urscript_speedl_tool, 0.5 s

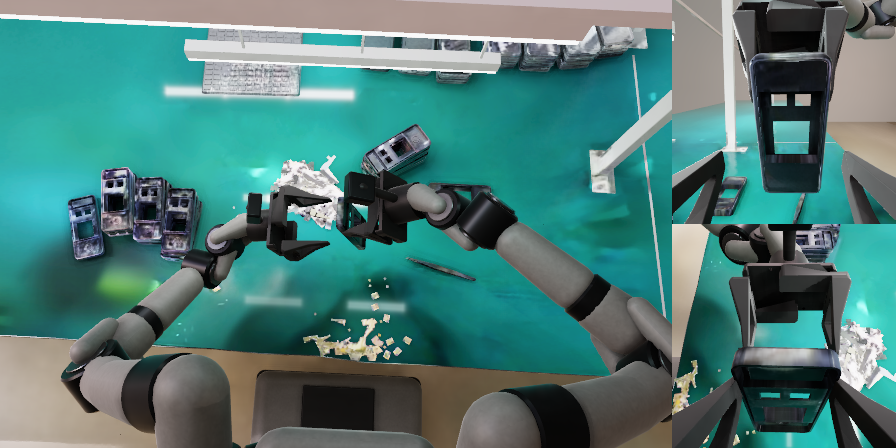R 31 931 312, -74 67 3, 5 0 100, 54. L -14 981 319, 95 -32 -4, -4 0 -100, 75. Camera 1169, 1 95 31, 100 -1 0

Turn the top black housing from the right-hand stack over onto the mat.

speedl(in_tool([-0.001, 0.000, -0.001, 0.00, 0.01, -0.01]), a=5) # right
rq_move(130) # right
speedl(in_tool([0.000, 0.000, 0.000, 0.00, 0.00, 0.00]), a=5) # left
rq_move(42) # left
